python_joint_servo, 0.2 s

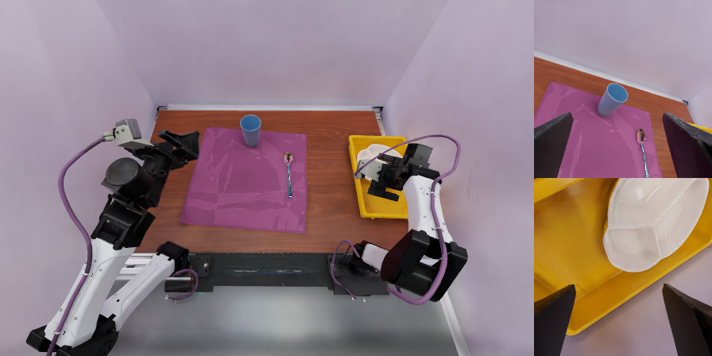R joints -24 69 51 -43 -9 -96, 274 -432 136, 49 -5 -87, 83 -26 49, 87. L joints -23 37 53 -15 -18 -29, 265 233 381, 100 -9 1, -8 -87 49, 87. Camera -110 11 853, 48 -1 -88, 0 -100 0
right.servo_j([-0.414, 1.199, 0.893, -0.756, -0.161, -1.674])
right.gripper.move(0.087)
left.servo_j([-0.402, 0.640, 0.921, -0.264, -0.307, -0.503])
left.gripper.move(0.087)

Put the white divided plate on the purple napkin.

right.servo_j([-0.469, 1.174, 0.839, -0.767, -0.176, -1.788])
right.gripper.move(0.088)
